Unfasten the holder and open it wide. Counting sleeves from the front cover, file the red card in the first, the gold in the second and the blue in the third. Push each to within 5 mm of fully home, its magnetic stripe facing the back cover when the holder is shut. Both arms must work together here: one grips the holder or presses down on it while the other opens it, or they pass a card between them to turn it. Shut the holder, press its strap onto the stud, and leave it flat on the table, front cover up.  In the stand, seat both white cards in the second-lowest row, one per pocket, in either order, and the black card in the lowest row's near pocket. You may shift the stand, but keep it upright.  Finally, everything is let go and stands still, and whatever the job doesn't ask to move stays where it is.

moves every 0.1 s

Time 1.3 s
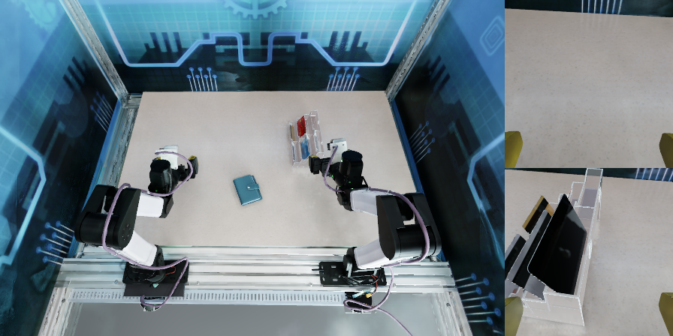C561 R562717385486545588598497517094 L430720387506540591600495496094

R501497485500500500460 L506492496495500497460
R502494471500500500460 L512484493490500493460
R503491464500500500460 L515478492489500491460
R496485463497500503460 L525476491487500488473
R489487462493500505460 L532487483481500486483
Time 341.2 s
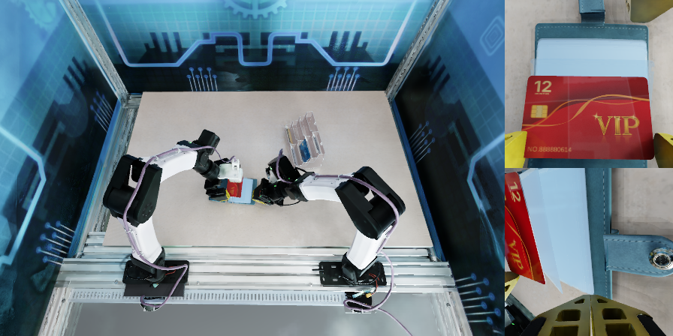C561 R497734350434574509573567489003 L477732362548588496491500400085

R494497501500500500522 L484500500500500495490
R492496502500500500516 L477502499500501494490
R490494503 L472506496498502493490
R491494504 L476511492497503491490
R492496503 L481513490497504489490
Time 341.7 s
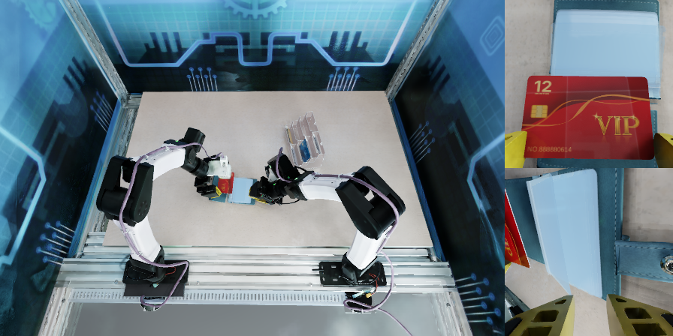C561 R496733351433573510573568489022 L469732365552585499493502400085

R491499502 L484515489497504487490
R488501503 L486516491497504487490
R489501503 L493515493498504489490
R488505502 L499514492498504492490
R488510501497500497500 L503514490497504494490
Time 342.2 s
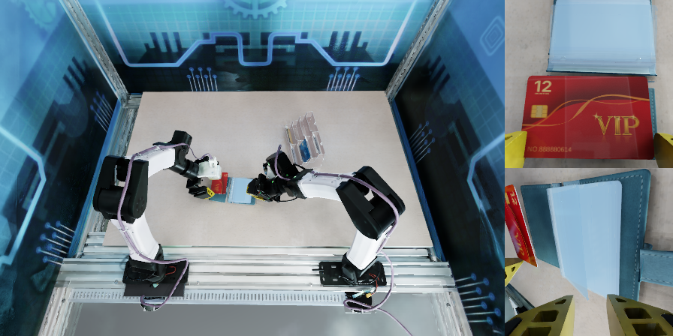C561 R494730353431572511571570490022 L464733365560580498492504400085

R486512502497500497500 L502516490496503495490
R486512502497500497500 L501519491496502496490
R488512501498500496500 L501520491496502497490
R491511500498500497500 L500521491496501497490
R493511499498500497500 L500522491496501497490
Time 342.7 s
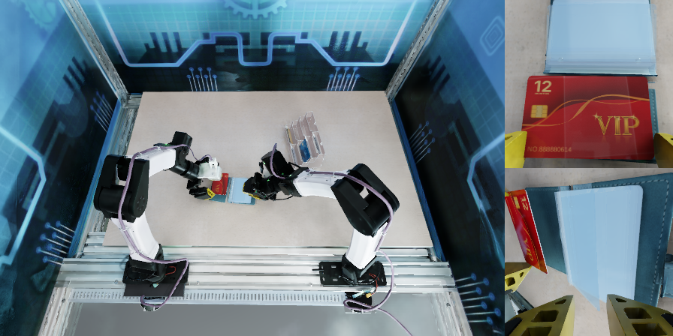C561 R491731354431572511571570490022 L464734365561579498491504400085

R495512499498500497500 L500523491496501497490
R495512499498500497500 L500524491495501497490
R495512499498500497500 L500521492495501497490
R495511499498500497500 L500518492496501497490
R496509499498500497500 L501515491496501497490
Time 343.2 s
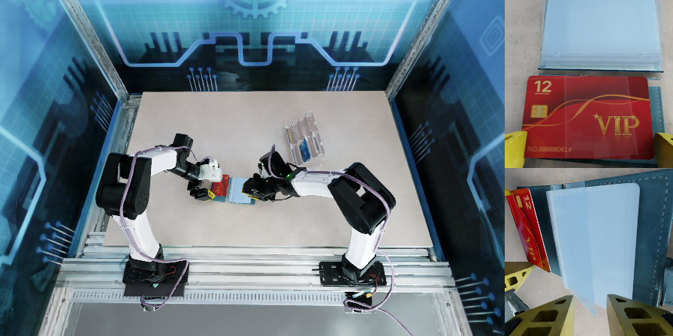C561 R490733354433573510572568489022 L464736365561579498491504400085

R498504499 L500514491496501497490
L500514490496501497490
R501502499 L500514490496501497490
R502502498 L500513491496501498490
R502502498 L500507496498501498490
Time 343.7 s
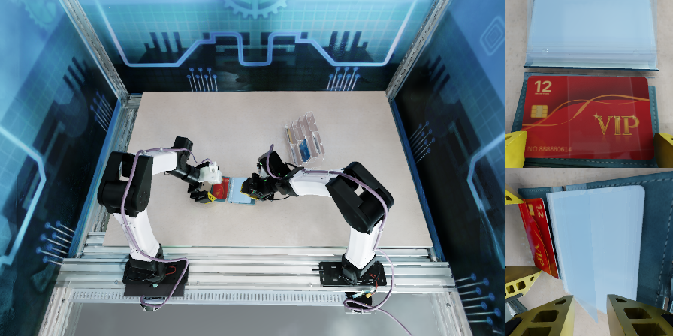C561 R489733354433573510573568489022 L464739363563578495491501400085

R502502498 L500504498
R501502498 L500504498
R501502498 L500504498
R501502498 L499504498
R501502499 L499504498
R501502498 L499504498
R501502498 L499504498
R501501499 L499504498
R501501499 L499504498
R501501499 L499504498
R501501499 L499504498
R501501499 L499504498
R501501499 L499504498
R501502499 L499504498
R501501499 L499504498
L499504498
R501501499 L499504498
L499504498
L499504498
R498501499 L499504498
R496501500 L499504498
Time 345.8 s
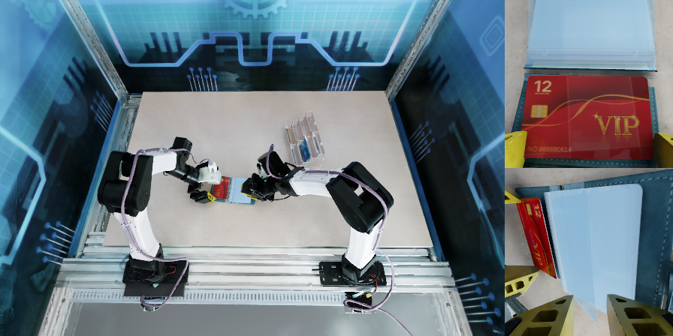C561 R489733354433574510573567488022 L464739363564577495490501400085

R493501500 L499504498
R491501501 L498504498
R490498502 L498504498
R489493506 L498504498
R489490506 L498504499
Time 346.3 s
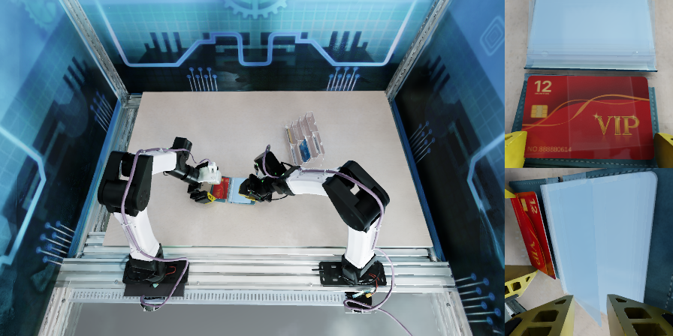C561 R487734353435575507574566488022 L464739363564576495490501400085

R488487507502501502500 L498504499
R488484507503501502500 L498504499
R488483509503501503500 L498504499
R489483509504501503500 L498504499
R490483508503501503500 L498504499
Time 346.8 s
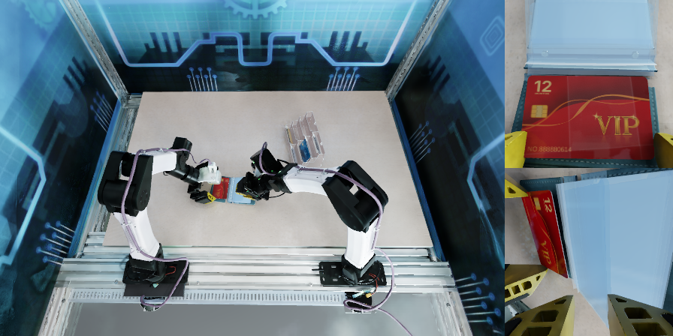C561 R485732354435576506575565488022 L464739363564576495490501400085

R491486507503501503500 L498504499
R492487507504501503500 L498504499
R493489507504501503500 L498504499
R493489508504501503500 L498504499
R493489508504501503500 L498504499
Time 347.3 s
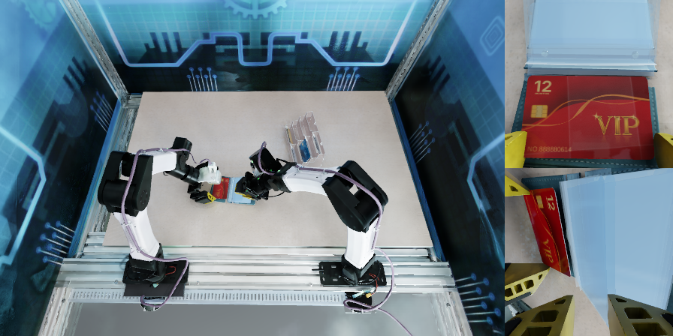C561 R485731354436576506575565487022 L464739363564576495490501400085

R493489508504501503500 L498504499
R494490507504501503500 L498504499
R495492506503501503500 L498504499
R496493505503501503500 L498504499
R496493505503501503500 L498504499
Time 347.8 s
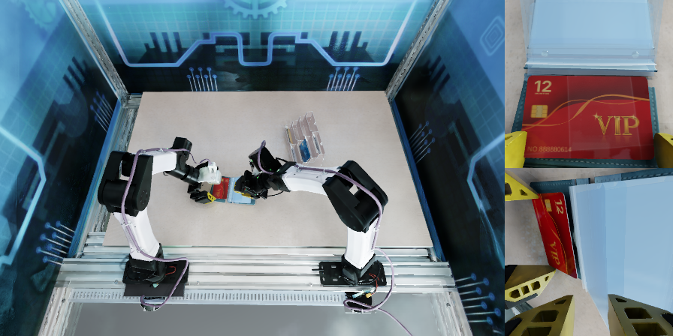C561 R484730355435575507574566487022 L465739363564576495490501400085

R497493504503500503500 L498504499
R498494502 L498504499
R499496501 L498504499
R500497500 L498504499
R501498499 L498504499
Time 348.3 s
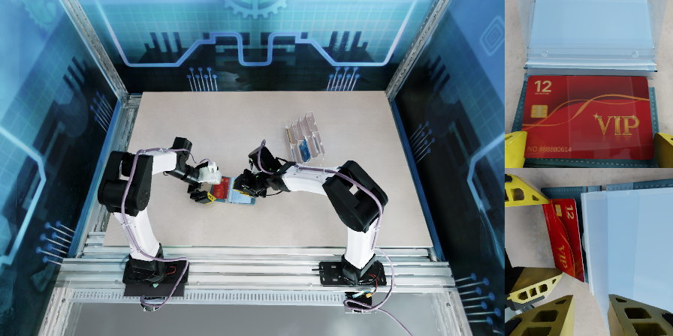C561 R483729356433574509573567489022 L465739363564576495490501400085

R501498499 L498504499
R501498499 L498504499
R501499499 L498504499
R501499499 L498504499
L498504499
R502500499 L498504499
R502501499 L498504499
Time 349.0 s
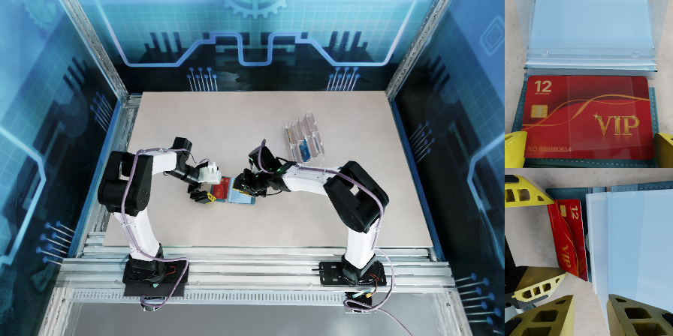C561 R483728356433573510573568489022 L465739363564576495490501400085

R502502499 L498504499
R502503499 L498504499
R502503499 L498504499
R502503499 L498504499
R502503499 L498504499
R505506498 L498504499
R507509498 L498504499
R509510499 L498504499
R507508501 L498504499
